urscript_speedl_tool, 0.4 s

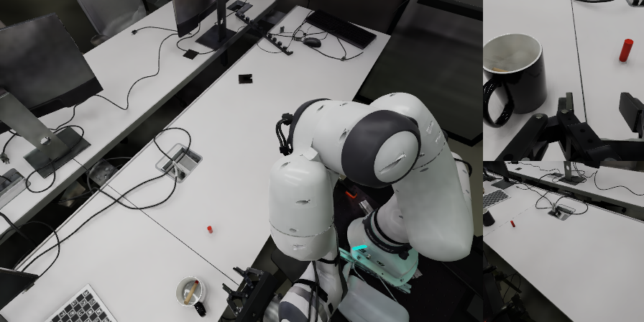R -33 831 83, -69 51 51, 59 0 81, 50. Camera 929, 0 85 52, 100 0 0

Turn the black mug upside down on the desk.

speedl(in_tool([-0.061, -0.072, -0.050, 0.16, 0.45, -0.12]), a=5)
rq_move(109)
